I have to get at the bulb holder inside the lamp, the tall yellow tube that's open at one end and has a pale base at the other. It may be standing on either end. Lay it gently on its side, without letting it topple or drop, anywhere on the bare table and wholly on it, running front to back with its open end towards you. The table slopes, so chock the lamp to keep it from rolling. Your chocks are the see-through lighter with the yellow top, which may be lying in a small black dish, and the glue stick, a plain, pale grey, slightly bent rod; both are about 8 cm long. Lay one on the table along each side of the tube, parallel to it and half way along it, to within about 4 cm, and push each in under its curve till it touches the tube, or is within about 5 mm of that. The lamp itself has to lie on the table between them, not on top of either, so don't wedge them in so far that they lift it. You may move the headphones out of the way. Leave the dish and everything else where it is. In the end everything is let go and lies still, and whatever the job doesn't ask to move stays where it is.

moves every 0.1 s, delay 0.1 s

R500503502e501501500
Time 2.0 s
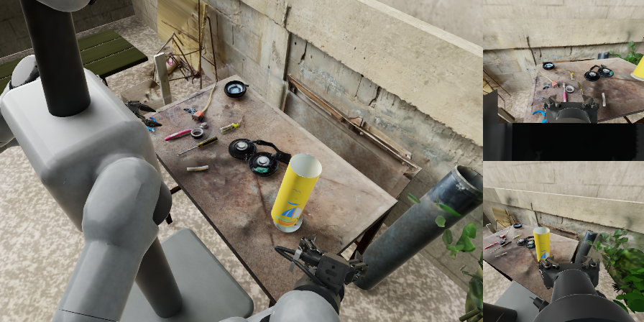C549 R554662331535557574590503456090e438628242 L422700477576556533541499409089e312655384

R501511507501499501500e504503500
R500523515502498502500e509505499
R499534522502497503500e513508499
R496543529502496504500e517510500
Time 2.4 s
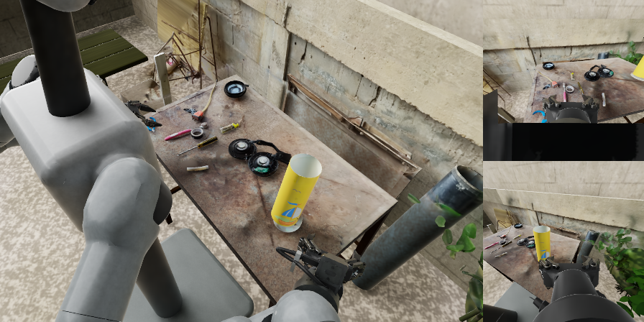C549 R554668335533556576590505457090e440629242 L422700477576556533541499409089e312655384

R492548535503496504500e520511500
R486552540503495505500e521511500
R480554542503494506500e523511501
R476553543502494505500e525510501
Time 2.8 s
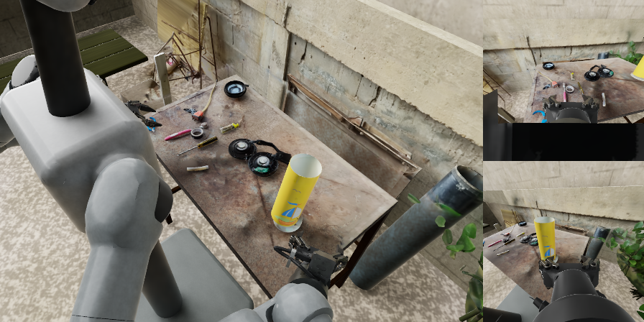C549 R550687349526555579592511462090e447633242 L422700477576556533541499409089e312655384

R472550541502494505500e523509502
R468545538501494505500e522508502
R470539532501494504500e520507502
R472531527501495503500e517505502
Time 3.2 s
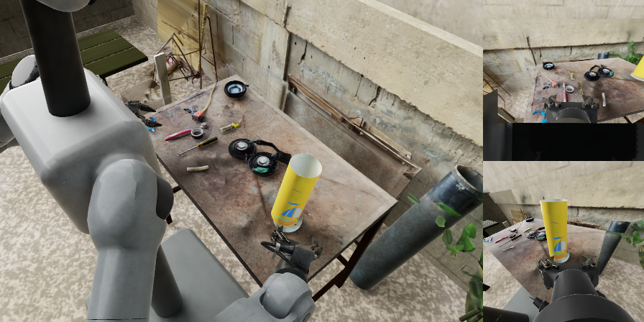C549 R540706364517555582594517470090e455636243 L422700477576556533541499409089e312655384

R478524519500497503500e513504502
R485514512e508502501
R494505506e504501501
R499501502
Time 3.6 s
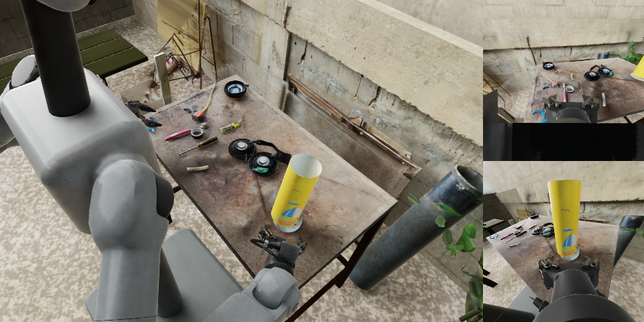C549 R532715370512555583594520473090e460638244 L422700477576556533541499409089e312655384

hold
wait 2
R504501513500501499500
R508502525499502499500
R504500521
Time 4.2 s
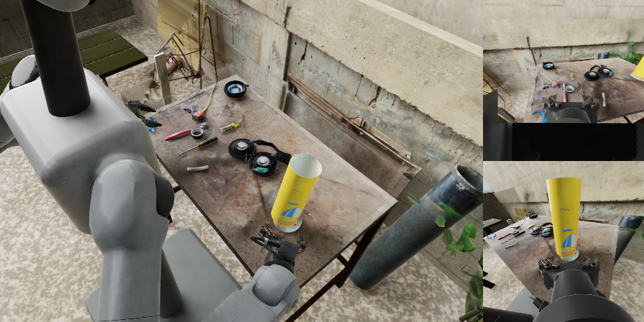C549 R533716373514556582594519471090e462639244 L422700477576556533541499409089e312655384

R503498521501500500500
R505501519500501500500
R505500520
R505499517500501500500
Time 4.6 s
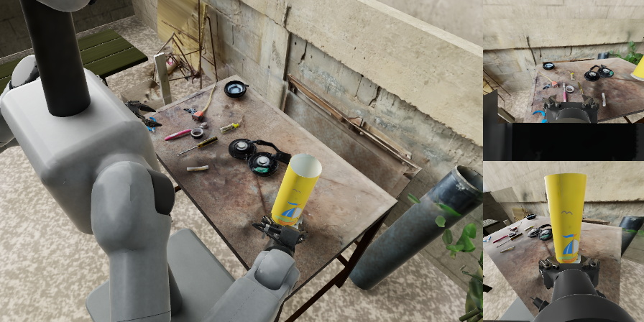C549 R535716381515556582594519470090e468643247 L422700477576556533541499409089e312655384

R504500513
R503500511
R502500508e513498502
R502500506e512496501
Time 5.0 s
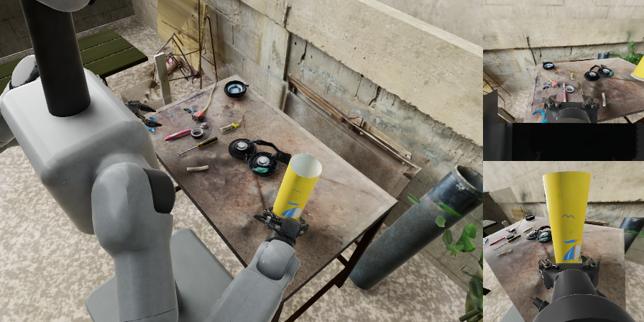C549 R537716386516556582593519469090e472646249 L422700477576556533541499409089e312655384

R501501505
R502501504
R502501504
R502501504
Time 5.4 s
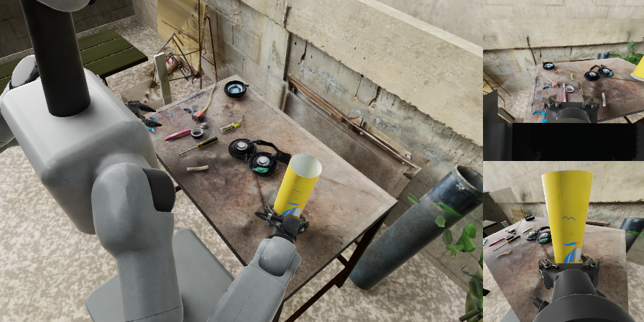C549 R537716388516556582593519469090e476645249 L422700477576556533541499409089e312655384

R501501504e510496501
R501501502e508495500
hold
hold
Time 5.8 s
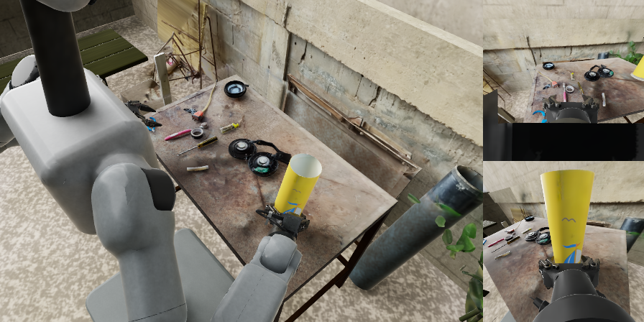C549 R538716389516555582593519469090e478645250 L422700477576556533541499409089e312655384

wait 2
R500500500500501500488
R500500500500501500488
R499500500500500500490
R499500500500500500490
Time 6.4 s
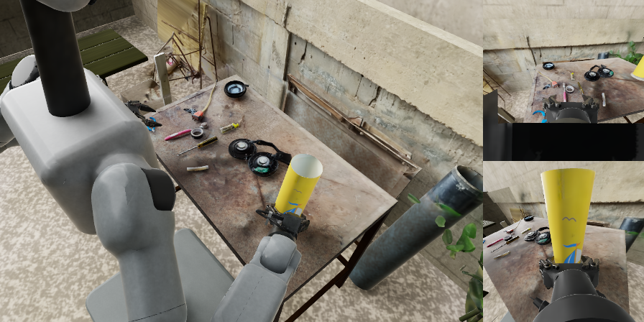C549 R538716389516556581593519469088e478645250 L422700477576556533541499409089e312655384

R499500500500500500490
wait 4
R500485500
R500470500
R502458502
R503456503e504483495
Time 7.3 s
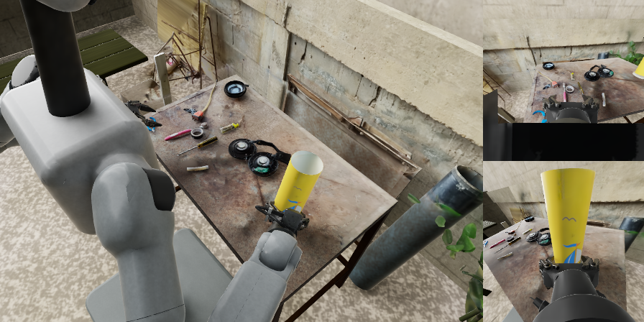C549 R537710388516557581593520468088e477643249 L422700477576556533541499409089e312655384

R503472502e506485496
R502489501
R501498501
R502497502
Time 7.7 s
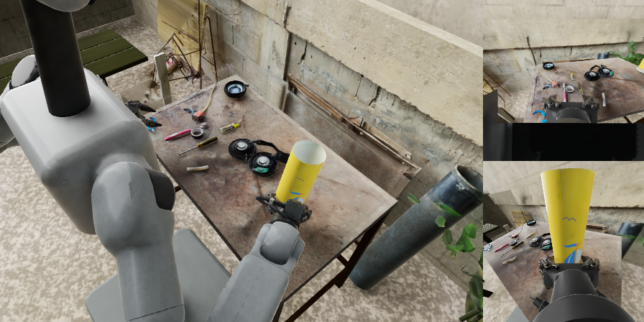C549 R537702388516556581593519469088e478639248 L422700477576556533541499409089e312655384

R502497502
R501497501
R501498501
R501498501
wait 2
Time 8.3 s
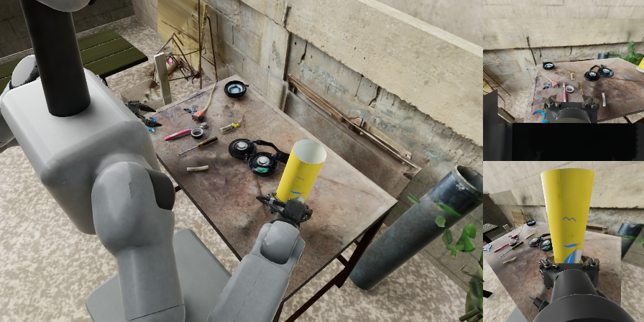C549 R538701389516556581593519469088e478639248 L422700477576556533541499409089e312655384

R500500501499499499490e502499500
R500500502498497497490e506497501
R499500504497494493490e511494501
R498500505495491490490e515490502
R496500507494487488490e520487503
R495501509492484485490e525484505
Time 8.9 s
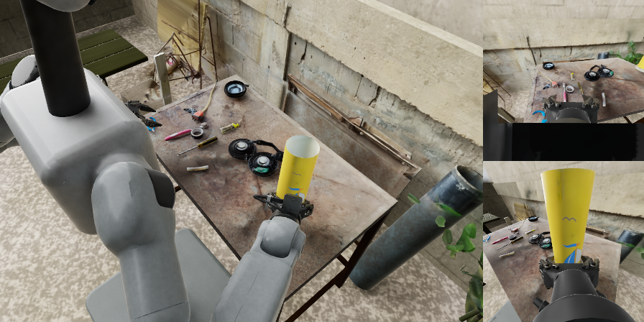C549 R538701391515558580597506477088e483636248 L422700477576556533541499409089e312655384

R496502509491482482490e528481506
R494502510490480480490e531479508
R492503511489477478490e533476511
R490505511488475478490e535474514
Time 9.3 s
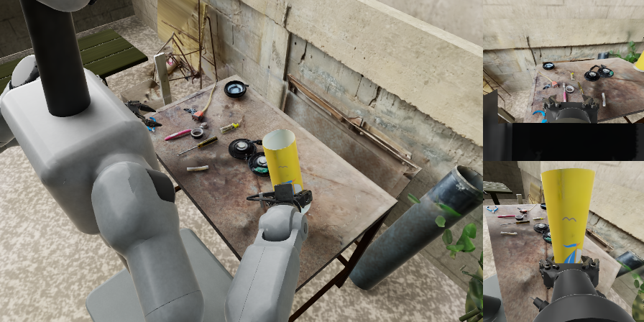C549 R537700394511564576598478504088e494629251 L422700477576556533541499409089e312655384

R490506509488473477490e535472516
R491506508487471475490e535471519
R492509506486471475490e535470522
R493509505486471475490e534469525
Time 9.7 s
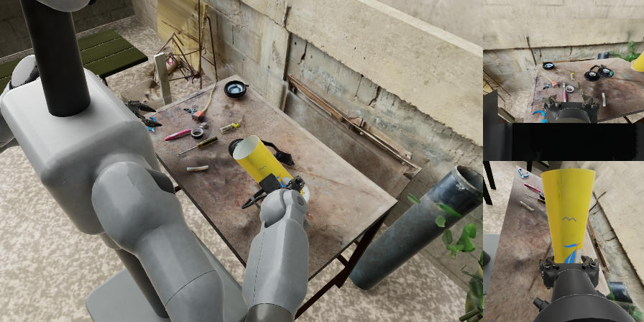C549 R533702398507573568576452544088e507619258 L422700477576556533541499409089e312655384

R495509503485470474490e533469528
R496511502485470474490e531470530
R500509502485471475490e529470532
R506505502486472475490e525471532
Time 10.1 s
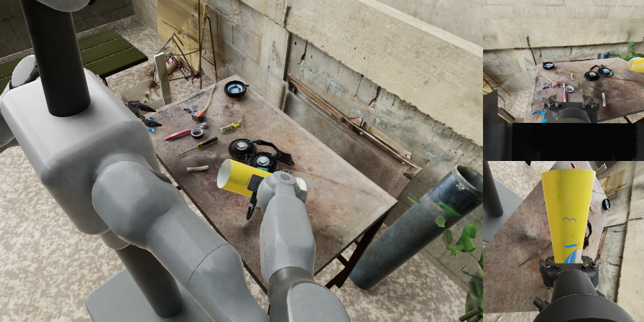C549 R531706399510583555529445578088e518608268 L422700477576556533541499409089e312655384

R508502504487474476490e522473532
R509503503488476477490e519474532
R509501504489477478490e516476531
R509500504489479480490e513479529
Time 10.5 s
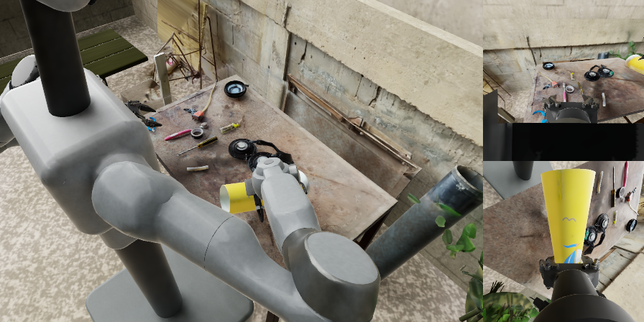C549 R534707401521586546481458589088e527598280 L422700477576556533541499409089e312655384

R510497506491482482490e511482526
R510496507493485485490e508485522
R507497506495488488490e506488518
R506498504496492491490e504491514
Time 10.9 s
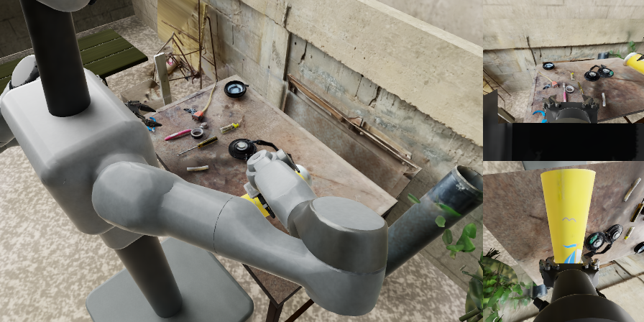C549 R537706403531585542452476584088e530591289 L422700477576556533541499409089e312655384

R504499502498495494490e503495509
R502499502499498497490e501498504
hold
R502499501
